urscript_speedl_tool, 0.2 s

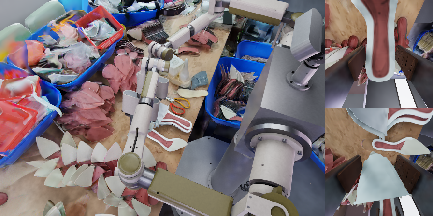R -54 882 633, -6 95 -30, 90 -8 -44, 57. L -105 833 475, -14 91 -40, 92 -2 -38, 52. Camera 1073, 0 81 58, 100 0 0

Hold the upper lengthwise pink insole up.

speedl(in_tool([0.008, 0.002, 0.005, 0.00, 0.00, 0.00]), a=5) # right
rq_move(157) # right
speedl(in_tool([0.000, 0.000, 0.000, 0.00, 0.00, 0.00]), a=5) # left
rq_move(177) # left
